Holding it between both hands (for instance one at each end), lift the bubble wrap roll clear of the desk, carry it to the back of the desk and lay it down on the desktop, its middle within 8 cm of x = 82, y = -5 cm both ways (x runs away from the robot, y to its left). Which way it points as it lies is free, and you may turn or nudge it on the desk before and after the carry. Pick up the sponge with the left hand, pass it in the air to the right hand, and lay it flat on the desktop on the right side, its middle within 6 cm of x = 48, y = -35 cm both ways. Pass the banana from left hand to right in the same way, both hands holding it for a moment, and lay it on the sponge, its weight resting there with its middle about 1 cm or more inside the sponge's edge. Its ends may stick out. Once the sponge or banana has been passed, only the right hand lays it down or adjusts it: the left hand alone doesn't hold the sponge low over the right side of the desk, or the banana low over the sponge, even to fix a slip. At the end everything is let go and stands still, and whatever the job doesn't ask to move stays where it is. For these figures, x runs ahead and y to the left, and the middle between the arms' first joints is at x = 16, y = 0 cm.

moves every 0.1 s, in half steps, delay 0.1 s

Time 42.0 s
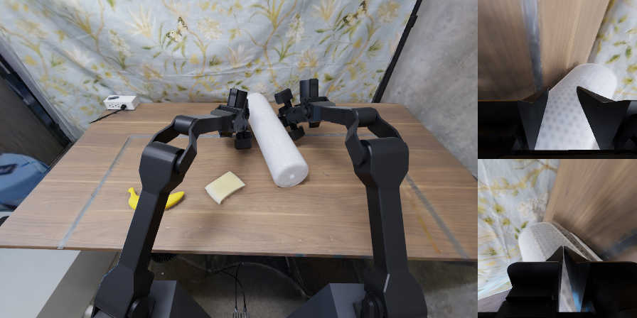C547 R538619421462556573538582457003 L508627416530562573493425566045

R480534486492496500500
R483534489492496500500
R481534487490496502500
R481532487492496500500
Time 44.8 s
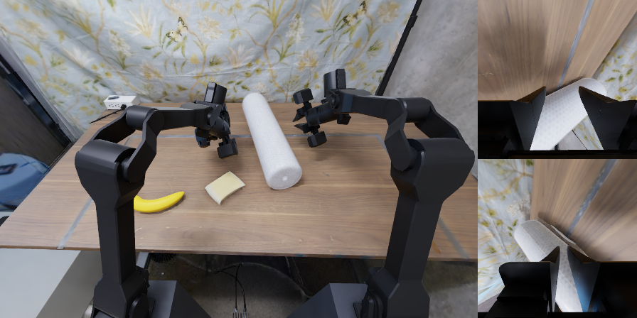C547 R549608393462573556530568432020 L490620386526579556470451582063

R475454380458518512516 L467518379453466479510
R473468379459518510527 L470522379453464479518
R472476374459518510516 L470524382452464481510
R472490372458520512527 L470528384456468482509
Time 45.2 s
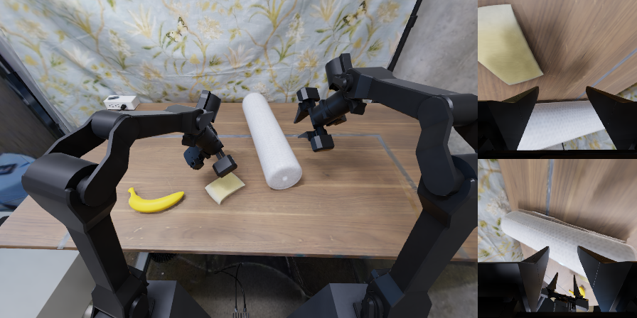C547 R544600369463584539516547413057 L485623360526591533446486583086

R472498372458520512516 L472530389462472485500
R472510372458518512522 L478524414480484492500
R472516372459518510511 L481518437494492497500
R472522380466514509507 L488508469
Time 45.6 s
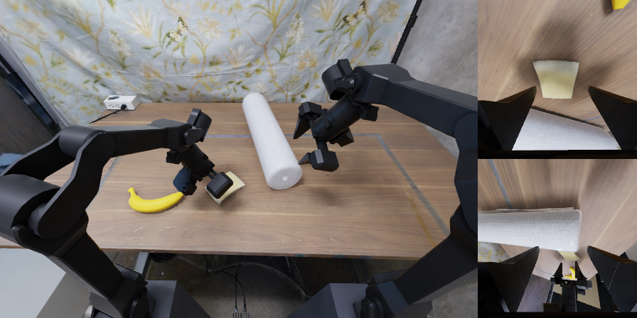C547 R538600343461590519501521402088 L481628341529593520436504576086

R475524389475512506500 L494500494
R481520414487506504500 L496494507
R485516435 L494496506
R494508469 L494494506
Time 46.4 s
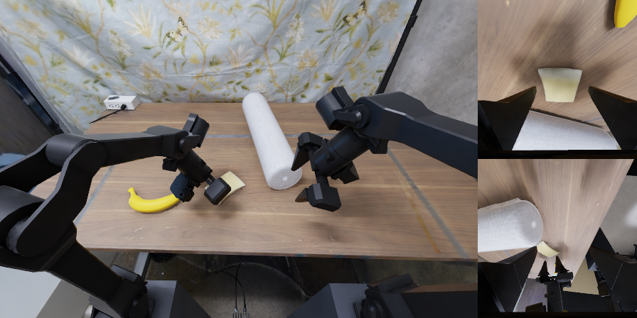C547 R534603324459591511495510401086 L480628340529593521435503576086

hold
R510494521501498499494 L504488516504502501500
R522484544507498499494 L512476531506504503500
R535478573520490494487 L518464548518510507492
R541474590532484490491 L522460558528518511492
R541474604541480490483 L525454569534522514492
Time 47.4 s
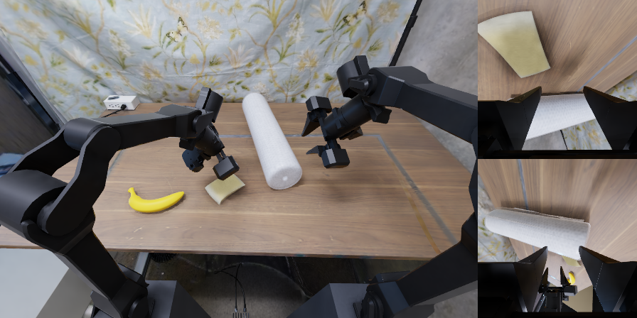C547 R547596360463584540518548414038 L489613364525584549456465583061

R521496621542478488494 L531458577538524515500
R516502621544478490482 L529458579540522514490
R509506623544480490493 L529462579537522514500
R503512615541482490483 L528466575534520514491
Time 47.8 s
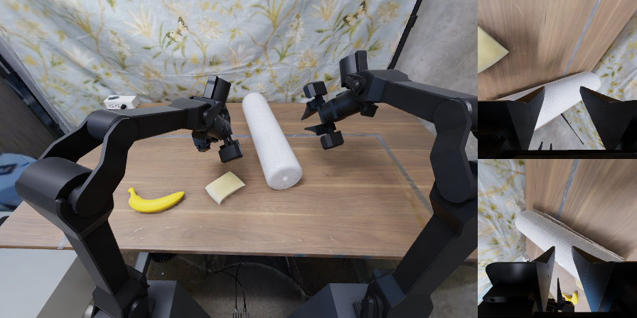C547 R551598384461572558533569436013 L495606381528571565474441576048

R497514606538482490500 L526468570533520512500
R494518584528484491492 L520476556527516510494
R495516565523488494500 L515482545521512507500
R498506534511494497500 L509492523510506504500
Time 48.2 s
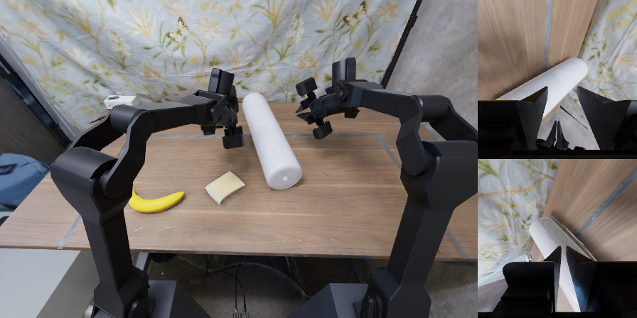C547 R550602402458561567543579456001 L499601393531560574487426566045

R499502510503498500506 L504500507
hold
hold
hold
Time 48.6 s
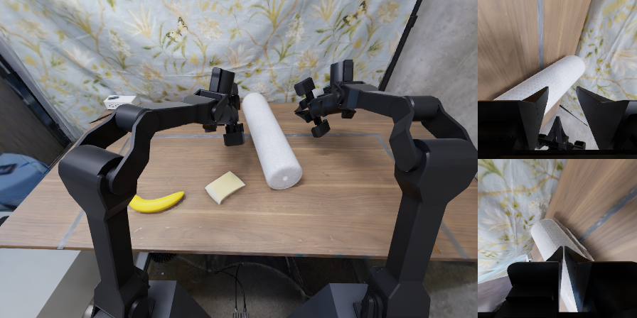C547 R549602403457560568544579458003 L500601394532559574488425565045

hold
R500522500 L501524501
R501544501 L503542503
R499572501 L509572503
R497586503 L511590503
R483580497 L524578504
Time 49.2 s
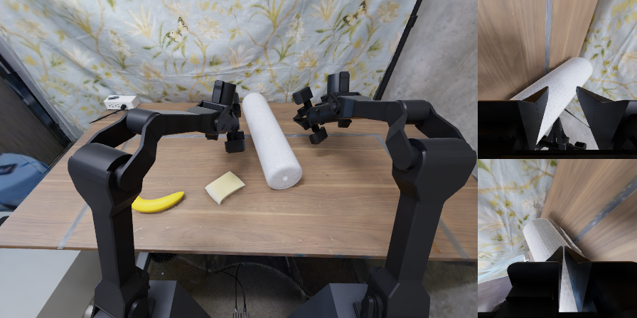C547 R549614403457560568544579458003 L501613394532559574488425565045

R470562496 L537564505
R466534495 L538534507
R469518495 L533516507
R476504496 L526504505
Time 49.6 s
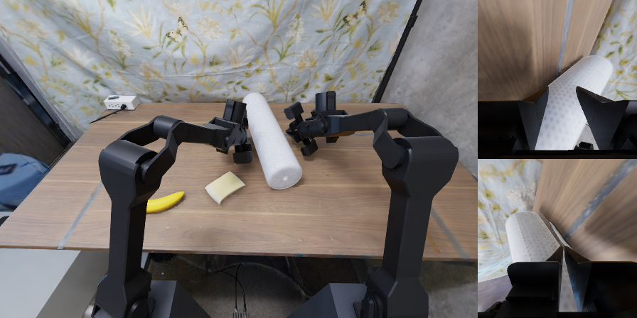C547 R543623401457560567544579458003 L508622395532559574488425565045

R473502496 L523500505
R476502496 L524500504
R473500496 L527500504
R477502495 L523502500
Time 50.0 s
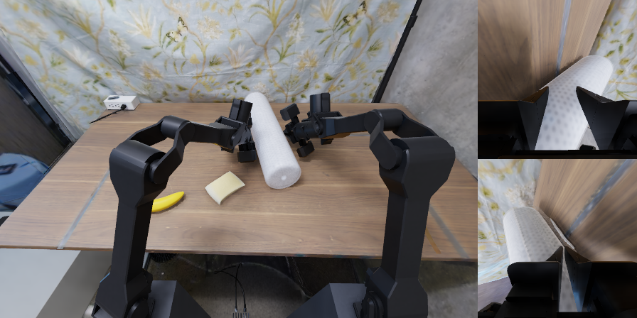C547 R542623401460560569544579456003 L510622397529559575487424564045

R482500496 L516502496
R483500495 L514500494
R483500495 L515500493
R483500495 L516500496
R482498496 L514500494
R484500496 L514500494
R483498495 L514498494
R482498496 L514500494
R482500496 L514500494
R483498495 L514502494
R484498496 L514498494
R484500496 L514500494
R482498496 L514500494
R483498495 L515500493
R484498496 L514500494
R482500496 L515498493
R482500496 L513500496
R483498495 L516500496
R484498496 L516498496
R483500495 L514498494
R482494496 L517492494
R476488493 L521486496
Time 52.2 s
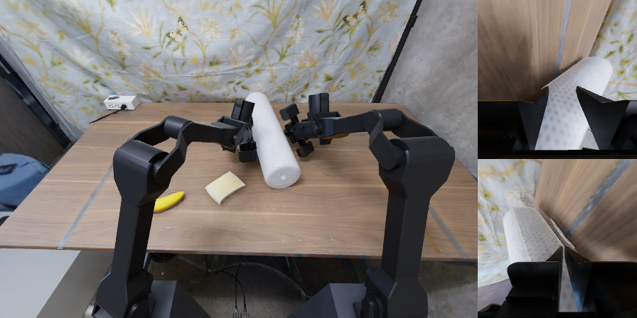C547 R542623401461561569544578456003 L510623397528560575488425564045

R480474495 L520472497
R480462495 L518460496
R479450496501494501500 L517450494
R479448496501494501500 L518446493501506499500
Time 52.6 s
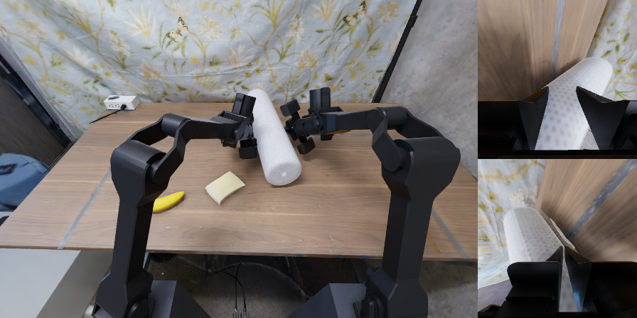C547 R542617402462561570544578455003 L511617398527560575488425565045

R477452495501494501500 L517452494
R477462495500494503500 L517460494
R477478495500494503500 L517478494
R477490495500494503500 L517488494
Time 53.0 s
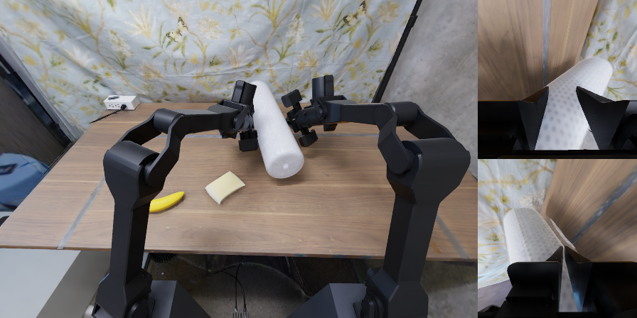C547 R542610402463561570544578456003 L511610398527560575488425565045

R477498495500494503500 L517496494
R477498495500494503500 L518496493
R480500495499494501500 L517496494
R480498495499494501500 L520494494501506496500
R477498495500494503500 L518496493
R477498495500494503500 L517498494
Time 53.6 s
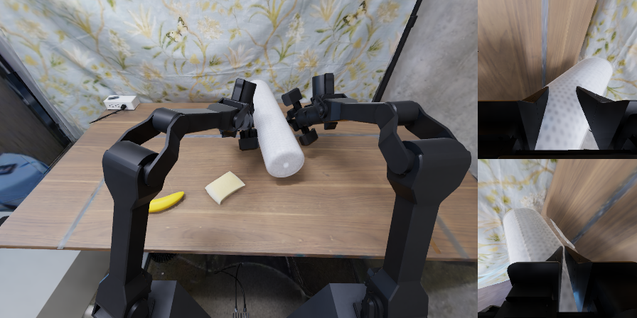C547 R542610402463561570544578455003 L511610398527560575488425564045

R480496495501494501500 L517496494
R479498496500494503500 L518494493
R479498493500494503500 L518496493
R477496495500492503500 L518496493
R480500495500494503500 L517496494
R479498496501494501500 L517494494
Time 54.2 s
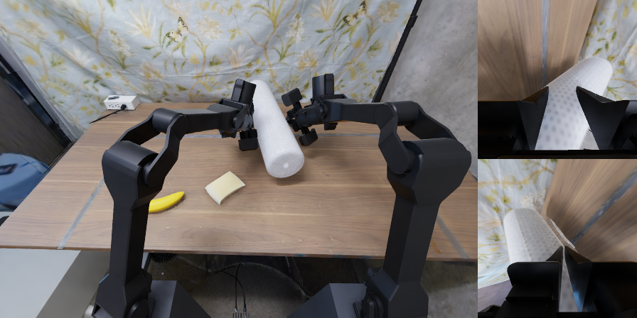C547 R542610402462561570544578456003 L511610398528560575488425564045

R480498495499494501500 L517496494
R477496495500494503500 L518494493
R477496495500494503500 L520496494
R479500493500494503500 L517496494
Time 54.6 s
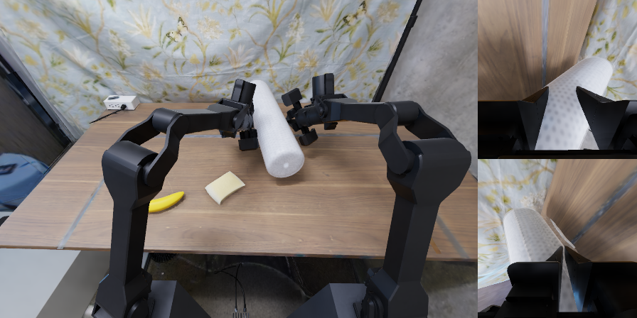C547 R542610402462561570544578456003 L511610398528560575488425564045

R479498493500494503500 L520494494
R477498495499492501500 L518498493
R479498496500494500500 L517494494
R477498495501494501500 L517494494
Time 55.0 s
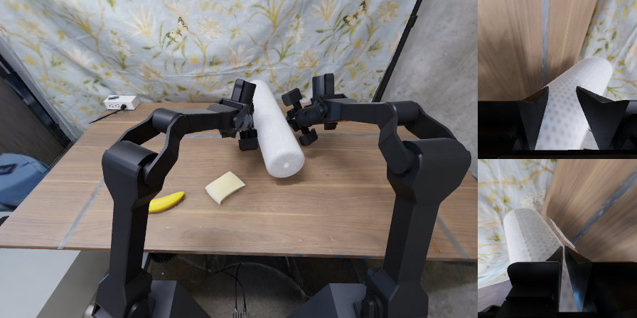C547 R542610402462561570544578455003 L511610398528560575488425564045

R479500493500494503500 L517496494
R480498495500494503500 L517496494
R480496495500494503500 L518496493
R477498495500494503500 L518496493
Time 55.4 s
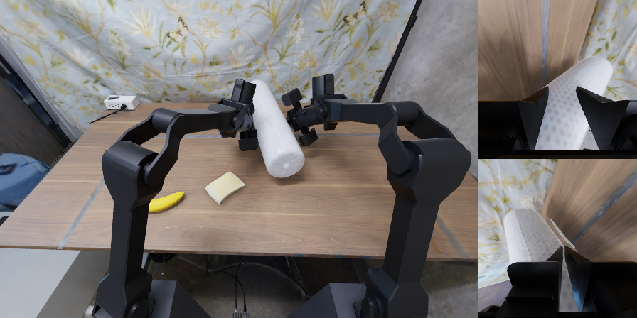C547 R542610402462561570544578456003 L511610398528560575488425565045

R479500493499494501500 L517496494
R475498503499494501500 L513494504
R468496513500494503500 L507494513
R459494527500494503500 L497494525
R454494536500494503500 L493492533
R447500543500494503500 L486496543
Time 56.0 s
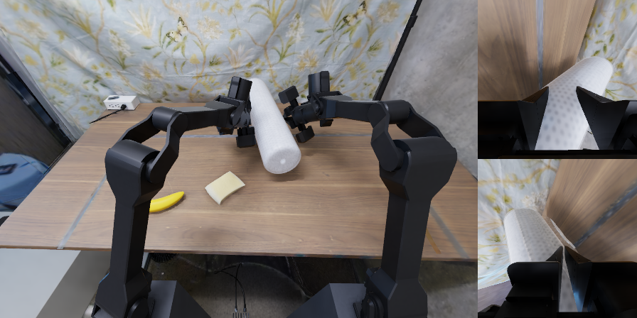C547 R538610408462561570544578456003 L507609403528560575487425565045

R445500547501494501500 L486496548
R444504549500494500500 L484504551
R444508549499494501500 L484504551
R450516543500494503500 L491512541
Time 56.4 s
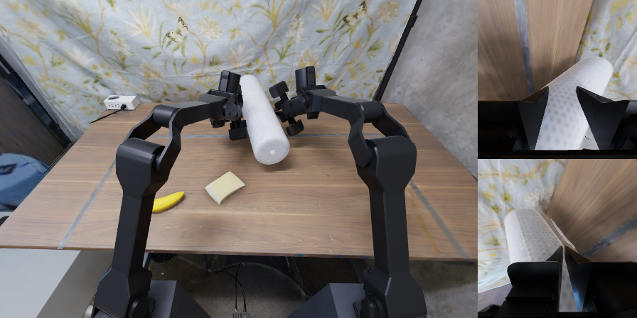C547 R532611419462561570544578456003 L500611414528560575487425565045

R454524533500494503500 L495520534
R463532517 L504530518
R470536507 L513532507
R475536500 L517532500
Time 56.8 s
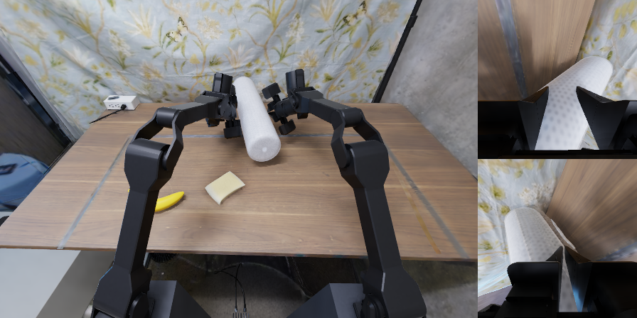C547 R528617424462560570544578456003 L497617420528560575486425565045

R477534495 L517530497
R480528495 L518522496
R477520495 L520516494
R480510495 L520504494
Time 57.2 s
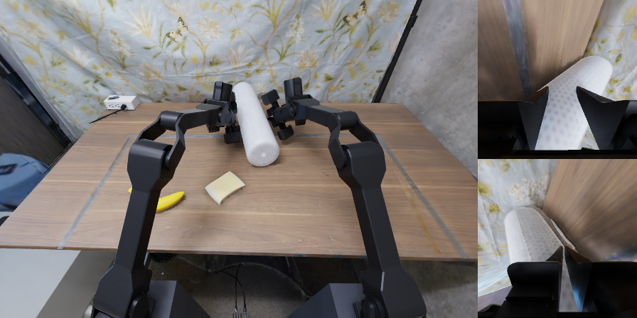C547 R528623424462560570544578456003 L497622420528560575486425565045

R479502493 L518498496
R479504493 L520498494
R479500493 L518498496
R479500493 L517498494
R480502495 L518496496
R479502493 L520500494
R480500495 L520498494
R479502493 L517500494
R477500492 L518498496
R479500493 L517498494
R480502495 L518496496
R479502493 L518498496
R479502493 L520498494
R479500493 L517498494
R479500493 L517498494
R479500493 L517498494
R479500493 L517496494
R477502492 L517498494
R480500495 L518498496
R479502493 L520500494
R479500493 L518496496
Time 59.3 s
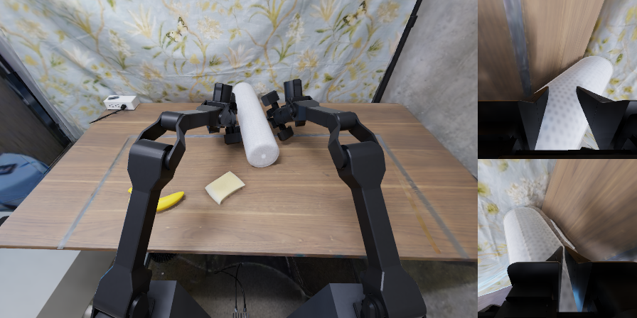C547 R528623424462560570544579456003 L497622420529560575487425565045

R479502493 L517496494
R480500495 L520498494
R479500493 L518498496
R479502493 L520496494
R479502493 L517498494
R479502493 L517500494
R479500493 L517496494
R479500493 L518498496
R494500497 L503498491
R510500498 L487496487
R518498501 L479498488
R528500505 L473500490
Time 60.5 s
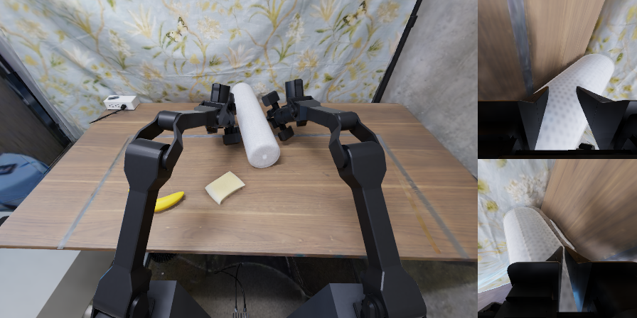C547 R528623423457560568544579458003 L496622418532559574487425565045

R544478478 L460484464499500501500
R559458451 L453464434497498500500
R551442419486506503500 L454462404479486490500
R541438398473514507500 L460476386459476485500
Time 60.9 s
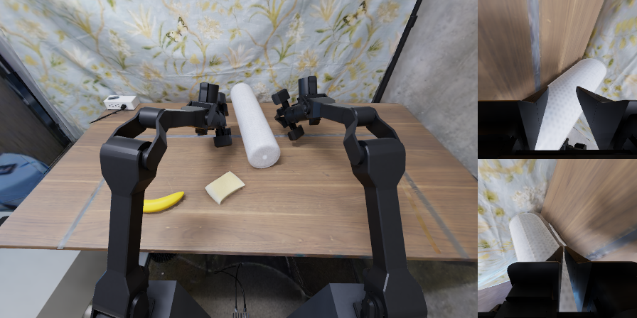C547 R539616416458561567543578455003 L487616407531562572485428568045

R520444382462518510515 L473498376449470481515
R507450378458520512515 L483516371449470481515
R496458373456520510524 L490528370450472482519
R487464370458520512516 L494532371449470481510
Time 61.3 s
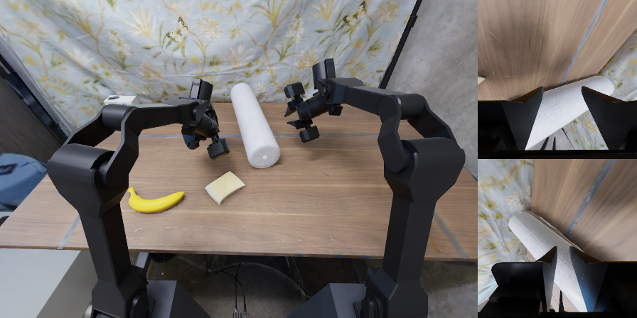C547 R541604391462576553530564430027 L482617380525581553460459582065

R486476369458520512527 L494536371450470482519
R486482369456522513516 L496536373450470479510
R489494366455522512527 L494534380456472482508
R486502366456520510516 L496536381459476485500
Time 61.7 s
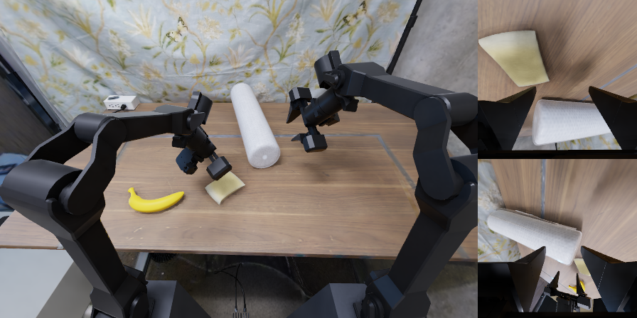C547 R538599365463586534513542410063 L481623355527592529440493580085

R484512364458520512522 L495528408477486492500
R484520364458520512511 L498522431491496497500
R484524373465516510507 L500510466
R487524381472514506500 L500502489
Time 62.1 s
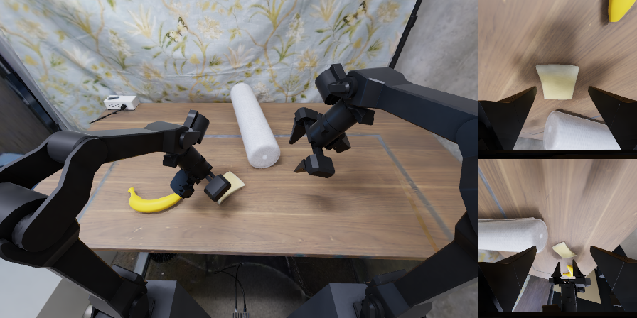C547 R536601338460590515498515401086 L480627340528594521436503576085

R489520408486506503500
R492516431
R495506465
R498500490
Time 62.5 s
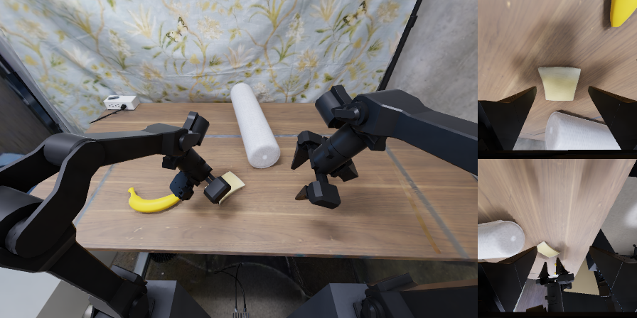C547 R534604323459591510496510401085 L480627340528594521435502576085

hold
hold
hold
L504510499500498500500
L507520499
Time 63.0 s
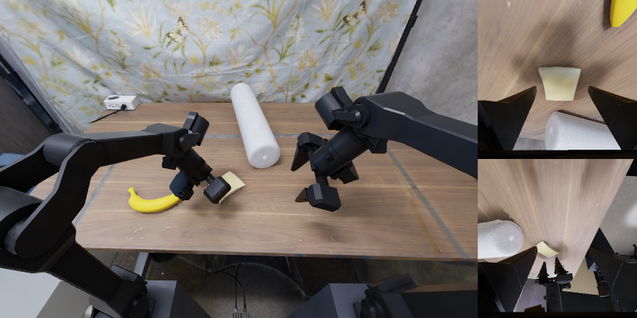C547 R534603324459591511496510401085 L480628340528593521435502576085

L509528503
L510532507
L510532510
L510532510
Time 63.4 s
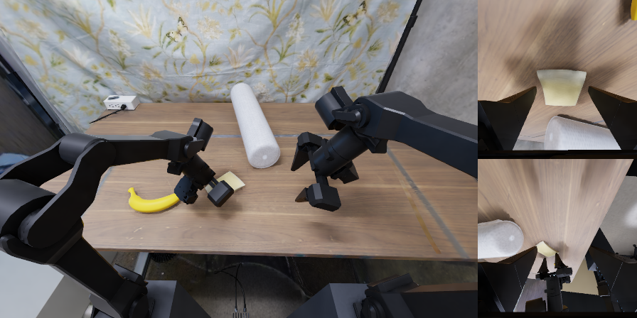C547 R534603324459591511496510401085 L482634341528593522435502576085

L504518507
L501508501
hold
hold
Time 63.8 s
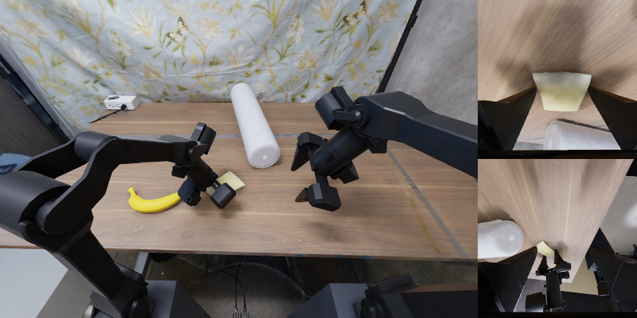C547 R534603324459591511496510401085 L483636341528593522435502576085

L500500500500498500495
L500500500500498500495
L500500500500500500492
L500502500500500500492
L500500500500500500492
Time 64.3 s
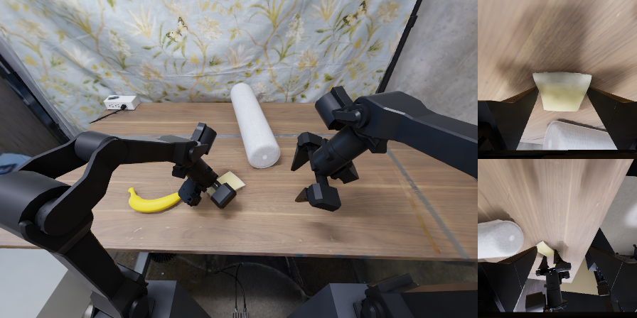C547 R534603324459591511496510401085 L483636341528593522434502575073

L499500499500500500492
L500500500500500500495
L500500500500500500492
L500500500500500500495
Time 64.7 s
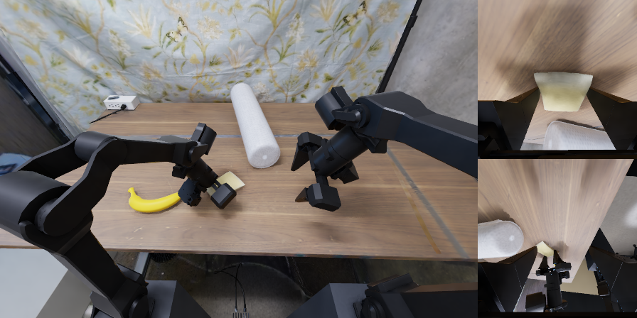C547 R534603324459591511496510401085 L483636341528593522434502575071

L500500500500500500495
L500500500500500500506
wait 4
L501480499
L503458497
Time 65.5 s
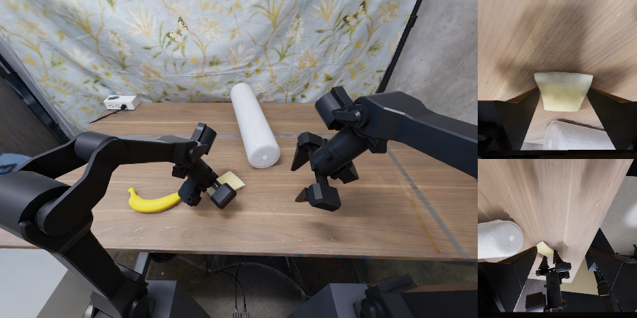C547 R534603324459591511496510401085 L483635341528594522434502575071

R487504499 L511434491503518500500
R475506500 L521424481504536501500
R458510500500498500500 L535432464506552503500
R449512501500496500500 L545446454507558504500
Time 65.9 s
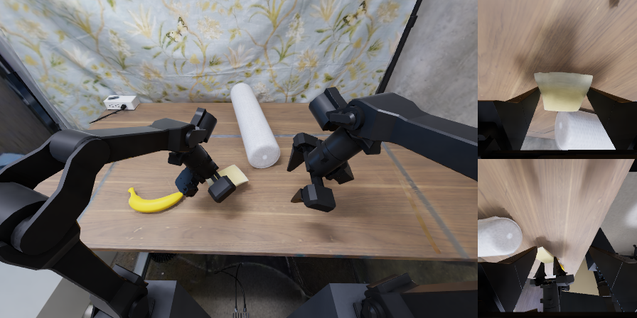C547 R530604324459591511496510401085 L487621338532593517451500587071

R448512502 L555464444507562501500
R449510503500496500500 L557478441507562501500
R459508502 L553488446506554503500
R467508502 L545490454506544503500
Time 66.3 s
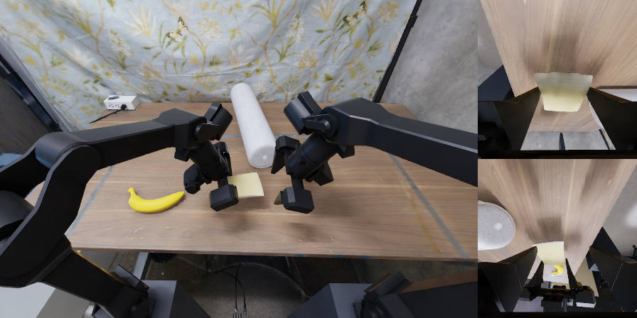C547 R519607324460591509500510401085 L498616327536593507491496600071

R484504502 L524494476503524500500
R494502500 L508498491501508499500
hold
hold
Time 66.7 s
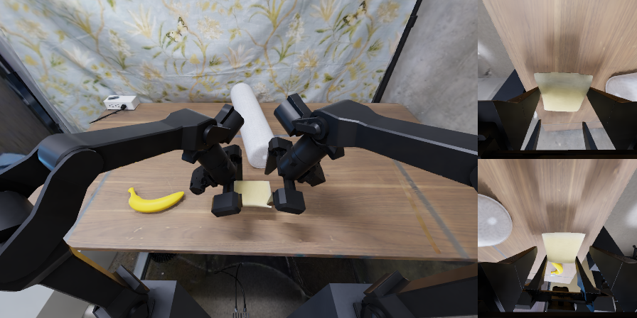C547 R517608324460591510499510401085 L501616324537593504502495600071

hold
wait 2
R494502500
R487506499501500504500
R484518502
